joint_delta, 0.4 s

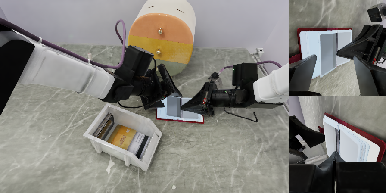R joints -2 118 51 14 -55 35, 371 -165 22, 37 81 -45, -6 -46 -89, 0. L joints -42 124 76 13 10 -57, 380 -109 50, 49 -67 -57, -5 -67 74, 70. Camera -14 -20 501, 66 -1 -75, 1 -100 3

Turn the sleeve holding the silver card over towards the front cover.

R501497498494509499500 L485499505500500499501
